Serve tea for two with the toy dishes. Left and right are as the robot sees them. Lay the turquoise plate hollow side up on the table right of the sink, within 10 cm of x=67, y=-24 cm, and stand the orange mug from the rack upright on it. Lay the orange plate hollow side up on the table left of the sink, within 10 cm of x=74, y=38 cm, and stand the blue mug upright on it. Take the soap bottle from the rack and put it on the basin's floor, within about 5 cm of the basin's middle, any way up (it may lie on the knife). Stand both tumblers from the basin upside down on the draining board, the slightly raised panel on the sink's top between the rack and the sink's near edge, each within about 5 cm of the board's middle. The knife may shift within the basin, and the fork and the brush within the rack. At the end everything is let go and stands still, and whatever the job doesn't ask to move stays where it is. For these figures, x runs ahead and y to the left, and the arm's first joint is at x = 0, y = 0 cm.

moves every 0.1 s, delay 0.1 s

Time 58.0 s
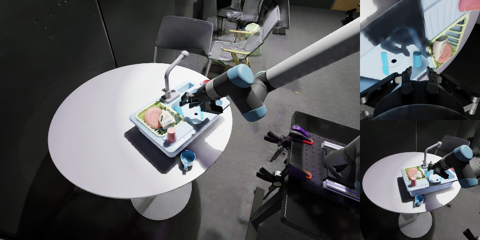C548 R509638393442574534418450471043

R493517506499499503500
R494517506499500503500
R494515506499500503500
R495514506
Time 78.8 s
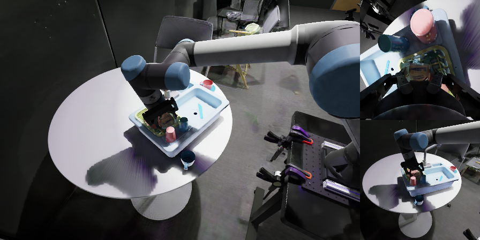C548 R490643374528595512413530461066

R502503501
R502503501
R502503501
R501501501
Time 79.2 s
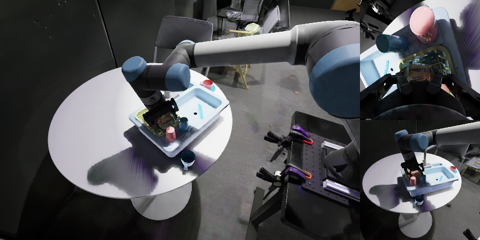C548 R490644374528595512413530461066

hold
hold
hold
hold
R500499501499500500460
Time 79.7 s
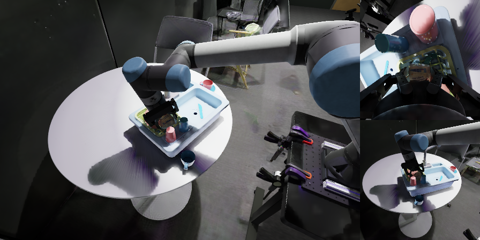C548 R490644374528595512413530460066

R500500501499500500460
R500500501499500500460
hold
R500500500500500500460
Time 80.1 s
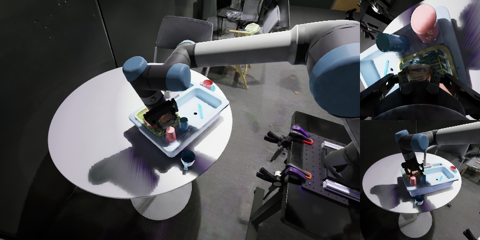C548 R490644374528595511413530460059

R500500500500500500460
R500500500500500500460
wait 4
R500494500
R500488500
R500482500
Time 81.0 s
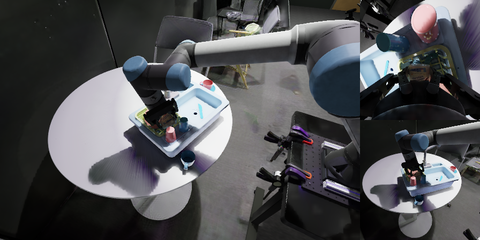C548 R491644374528595511413530460059

R500482500
R500480500
R499478500
R499477500
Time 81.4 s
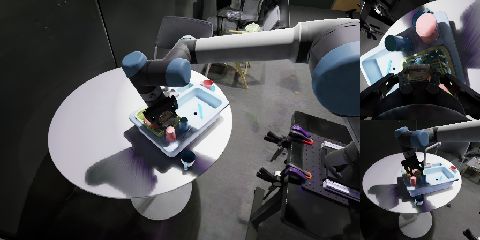C548 R491640374528595511413530460059

R499475499
R499479499
R499480499500506503490
R499480499501512506490
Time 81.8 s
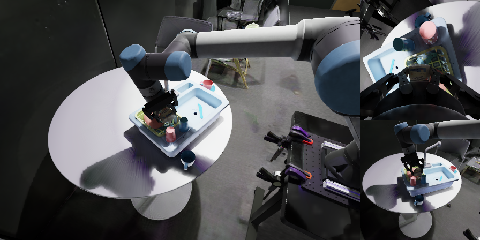C548 R491635374528595511413530460059

R499480499501518508490
R499479499501522510490
R500484499501518508490
R500489500500513505490
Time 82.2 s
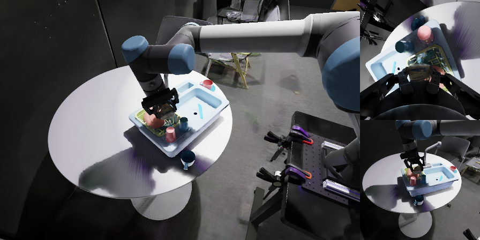C548 R490630374524597508407525472059

R500494500500508503490
R500497500500504502490
hold
hold
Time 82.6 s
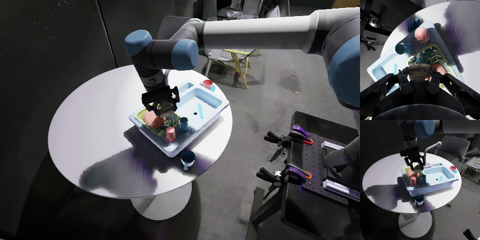C548 R490628374521598507405522480059

hold
hold
hold
hold
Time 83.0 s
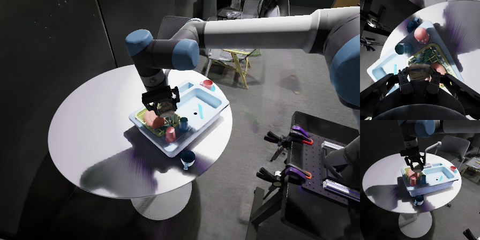C548 R490628374520598507404521480059

hold
R503501503500503500490
R511502512500510503490
R523503524500521507490
R537505536500533511490
R551507545500542514490
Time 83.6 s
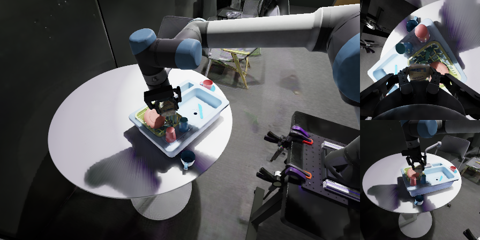C548 R493628376519598505403519488059

R561508547499548516490
R565509544499549516490
R562509536499545514490
R550507526499536511490
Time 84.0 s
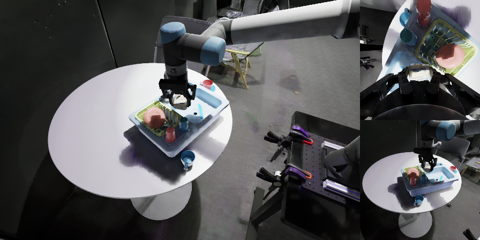C548 R506630387507600500403507524059

R534505516499524507490
R520503509499514505490
R511502505499507502490
R505501502500504501490
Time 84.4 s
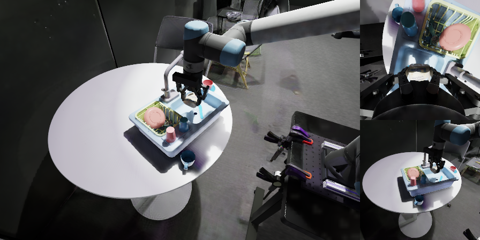C548 R515631392499600498412500547059

R502501501
hold
hold
hold
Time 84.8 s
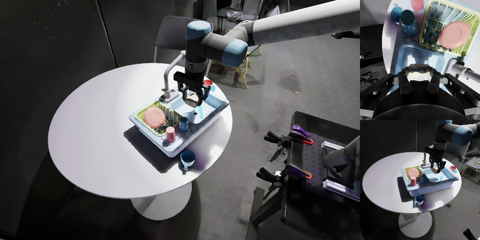C548 R516632392499600498413500549059

hold
R500506500
R500512500500498500490
R500518500
R500523499
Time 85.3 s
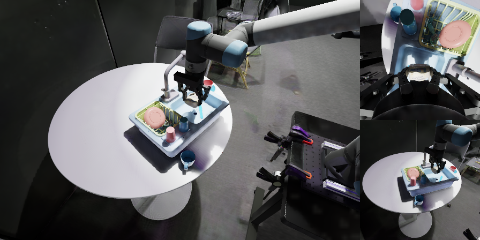C548 R516632393498600499413499549059

R500526499500498499490
R500527499
R500528499500498499490
R500528499
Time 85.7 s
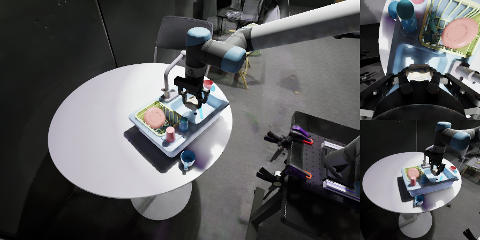C548 R516637393498600499412499548059

R500529498500497499490
R500529498500497498490
R500529498500497498490
R500528498
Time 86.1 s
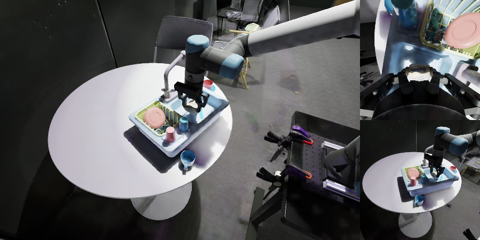C548 R516643393499600499412499547059

R500526498
R500525498
R500520498
R500516498
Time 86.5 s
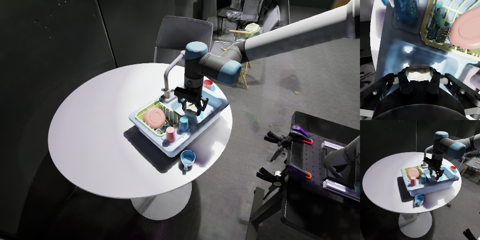C548 R516649393500600500411500546059

R500512498
R500510498
R500508498
R500507498
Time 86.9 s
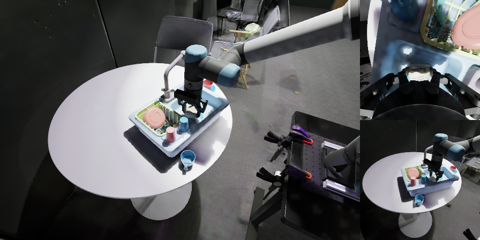C548 R516651393500600500411500546059

R500506498500499500514
R500505498500499500512
R500504498500499500512
R500503498500500499512
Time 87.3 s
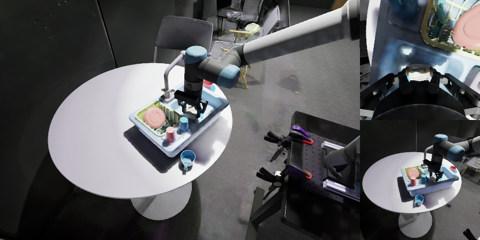C548 R516652393500600500411500545059

R500502499500500499507
hold
R500493500
R500486500
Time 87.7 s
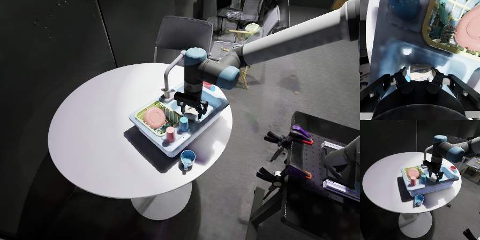C548 R516653392501600500411501545070

R500480501
R499475501
R499472501
R499471501
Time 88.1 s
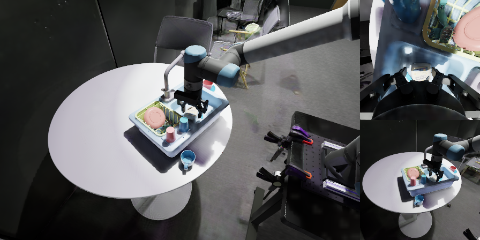C548 R517651392501600499411501545070

R499472501
R499471501
R499471501
R499470501
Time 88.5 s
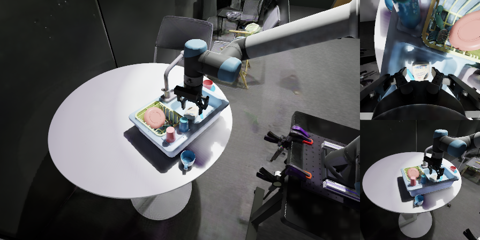C548 R517645392501600499411502545070

R499469502
R499469502
R496471501
R493474500
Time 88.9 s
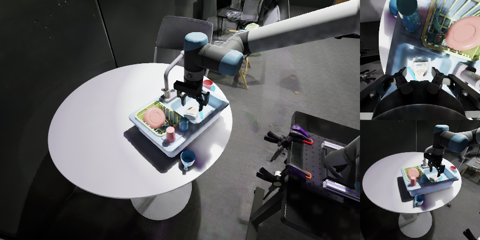C548 R517639392501600499411502545070

R490475500501500501476
R488476499501500501476
R490480499501500501476
R493484500
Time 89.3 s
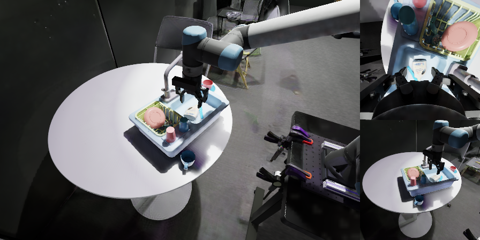C548 R515634392501600499411501545062

R496489500500500501492
R498492501
R499494501
R499496500
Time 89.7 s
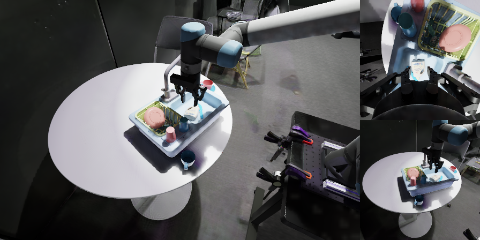C548 R513632392501600500411501545046

R500498500
hold
hold
hold
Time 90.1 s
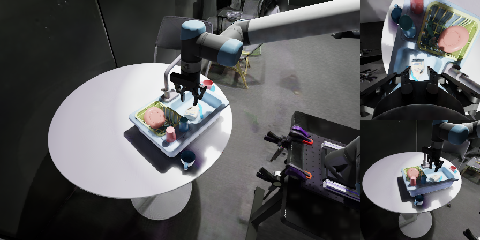C548 R513631392500600500411501545046

R501502501
R501502500
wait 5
R494499501500501500500
R479497501500504500500
R458495500500508500500
R435494497500512500500
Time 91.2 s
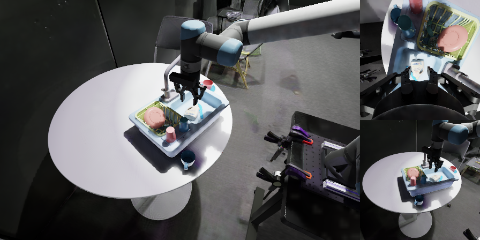C548 R512631392500600500411500546046

R415494493500516500500
R403496486500518500500
R400498480500519500500
R406501475500519500500
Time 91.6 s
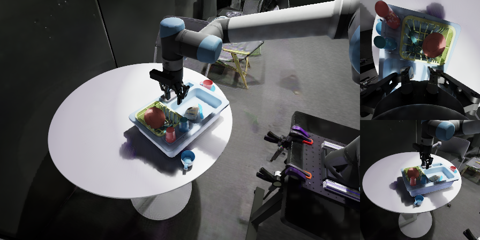C548 R494629391500600500417500556046

R419504473500517500500
R439505476500513499500
R460505482500509499500
R477505488500505499500
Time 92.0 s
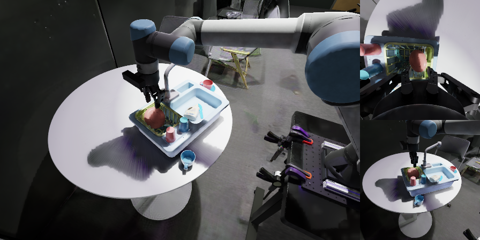C548 R474628386499600500426500567046

R488504493
R494504496
R497503498
R498503498
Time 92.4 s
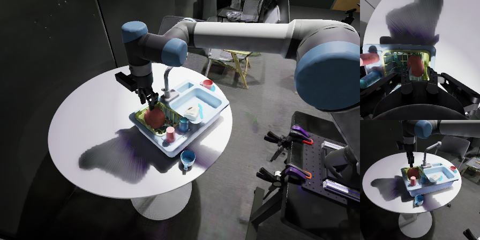C548 R470629384500600500428500570046

R499503499
R500502499
hold
hold
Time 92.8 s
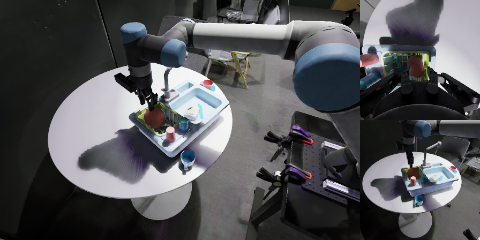C548 R469630383500600500428500570046

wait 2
R500504500
R500508500
R500511500
R499513500
R499514500
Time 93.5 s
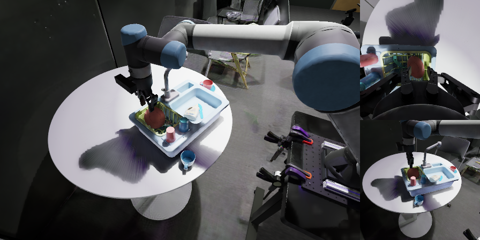C548 R469631383500600500428500570046

R499512500
R500512500
R500511500
R500510500
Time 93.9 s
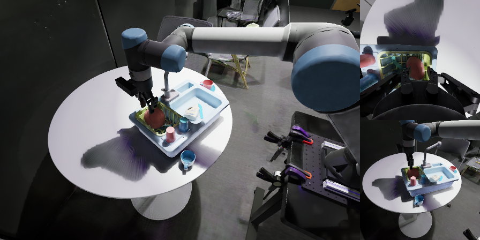C548 R469634383500600500428500570046

R500510500
R500509500
R500509500
R500508500
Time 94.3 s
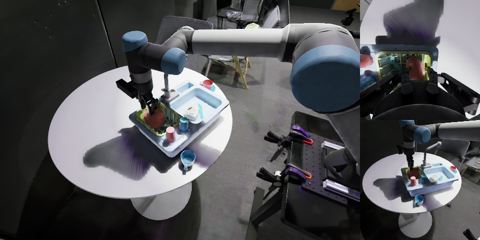C548 R469636383500600500428500570046

R500507500
R500507500
R500506500
R500506500
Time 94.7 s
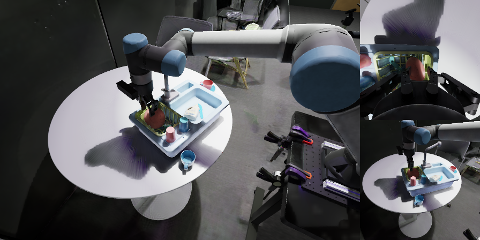C548 R469637383500600500428500570046

R500506500
R500506500
R500506500
R500505500
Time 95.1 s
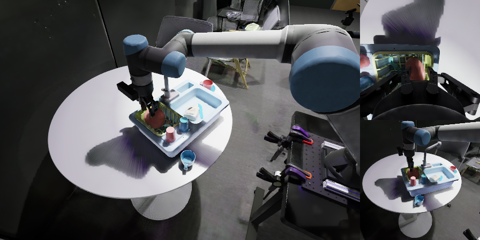C548 R469638383500600500428500570046

R500505500
R500505500
R500505500
R500505500
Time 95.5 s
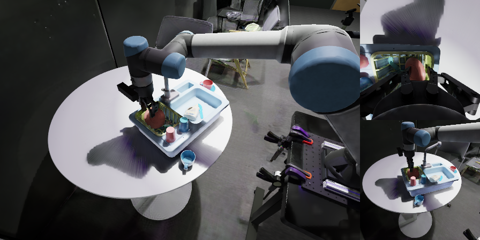C548 R469639383500600500428500570046

R500504500
R500504500
R500503500500499500460
R500502500500499500460
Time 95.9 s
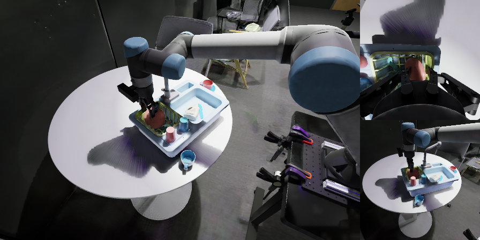C548 R469640383500600500428500570046

R500502500500499500460
hold
R500501500500500500470
R500500500500500500475
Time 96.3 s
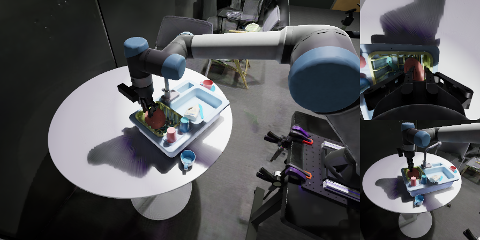C548 R469640383500600500428500569025

R500500500500500500475
R500500500500500500475
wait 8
R499495502
R497489504
R497488504
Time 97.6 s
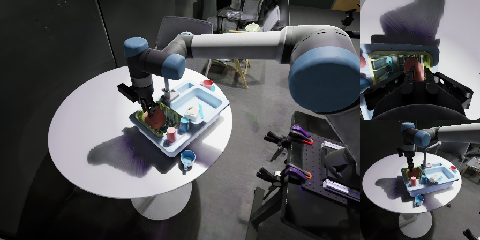C548 R469640383500600500428500569024

R499488502499500500476
R501488500499500500478
R505489497499500500479
R507488494499500500481
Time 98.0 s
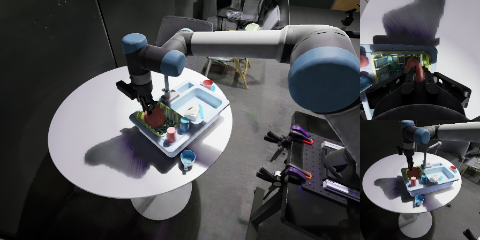C548 R468637384500600500428500569019

R511488491500500500482
R513488488500500500483
R515489486497500497485
R516490484494500494486
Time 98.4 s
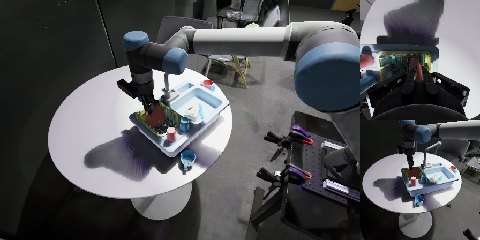C548 R470635382500600500428500569013

R517492484490500490487
R518493483487500487488
R517496484485500485490
R516499486484501483491
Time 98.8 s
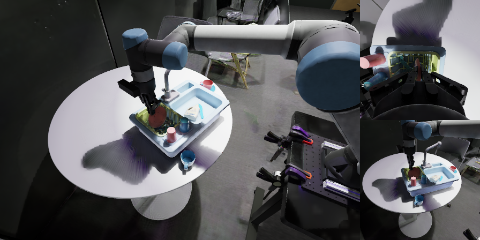C548 R474633378507599493428510568008

R512494491487501487493
R509489495491501490494
R505484498495500494495
R503479500497500497500
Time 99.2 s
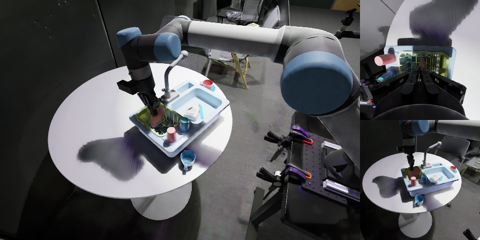C548 R477631375519597482430526567003

R501477501
R501476501
R500476501
R500475501
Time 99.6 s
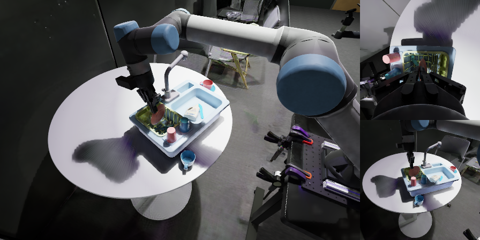C548 R478626375521596481431528566003

R500475501
R500475502
R500474502
R500474502
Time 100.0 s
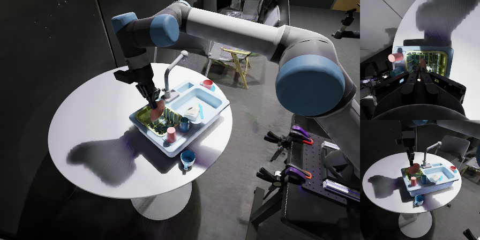C548 R478621375521596481431528566003

R500476502
R499478498507503504497
R497479495513505507497
R496479493519507510497
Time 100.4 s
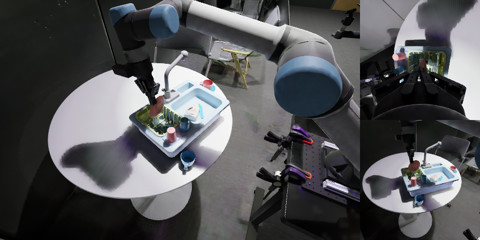C548 R478615375520596482431527567003

R495478490523509512497
R495477489526509513497
R495476488527510513497
R496476488527510514497
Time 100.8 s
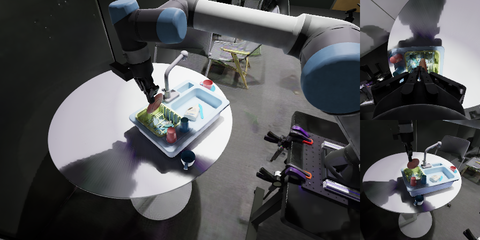C548 R477612373512599495433512573003

R496475488527510514497
R496475488527510514497
R496475488527510514497
R496474488528510514497
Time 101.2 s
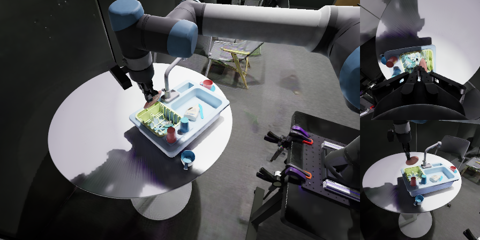C548 R475607370501598520440485579003

R496474488528510514497
R496474488528510514497
R496474487527510514497
R497478490521507511497
